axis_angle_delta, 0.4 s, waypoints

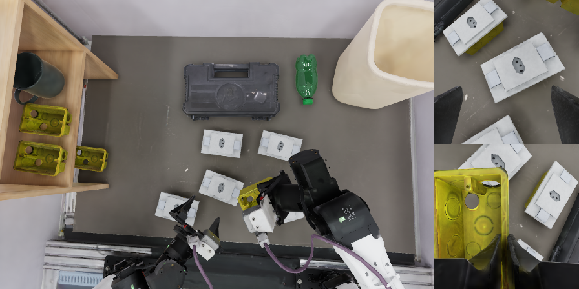R 280 -72 204, -7 69 -72, 83 44 34, 7. L 214 72 160, 76 -53 -37, -63 -73 -26, 88. Camera 314 -1 861, 11 6 -99, 4 -100 -6

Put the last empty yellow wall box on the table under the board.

right position: -0.1 0.0 0.0; rotation: -0.85 0.17 -0.50 0.6; gripper: 0.0
left position: -0.5 -3.0 1.8; rotation: -0.24 -0.55 -0.80 12.2; gripper: 8.8
